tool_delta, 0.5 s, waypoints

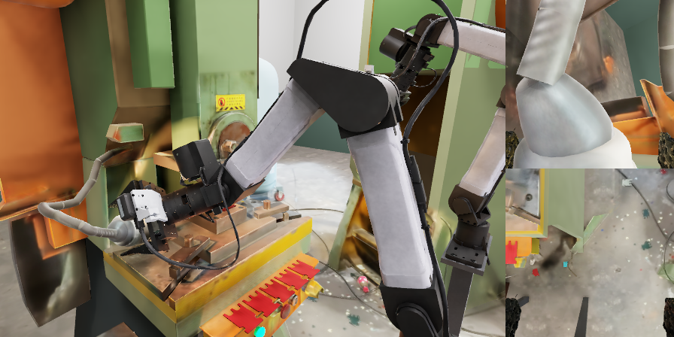R 364 74 867, -36 88 31, 67 1 74, 94. L -247 255 507, -93 36 -8, -35 -80 48, 93. Camera 384, 0 26 96, 100 0 0

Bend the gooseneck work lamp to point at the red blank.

R500500500 L498502425499492498501
